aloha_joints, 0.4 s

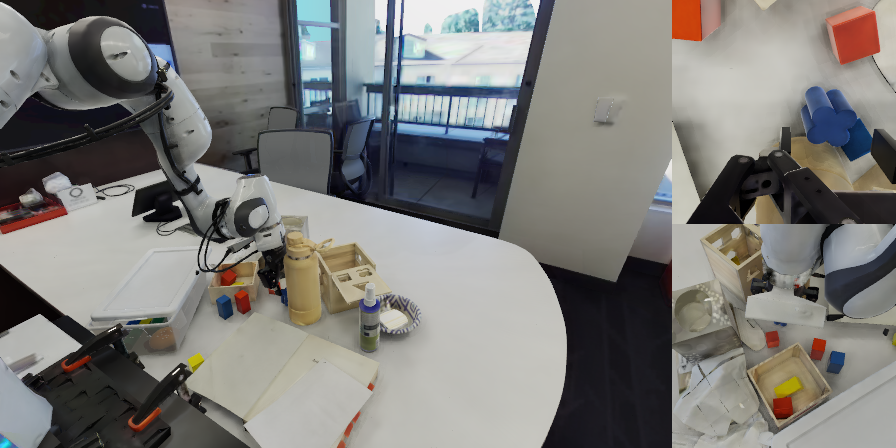R joints 13 55 -12 -107 -1 164 99, 612 -12 60, 6 -15 -99, 100 -6 7, 64. Camera 16 -546 658, 77 46 -45, 50 -86 -2
[0.230, 0.953, -0.211, -1.870, -0.010, 2.855, 1.729, 0.73]

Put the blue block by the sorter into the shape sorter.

[0.219, 0.998, -0.198, -1.837, -0.003, 2.876, 1.732, 0.73]
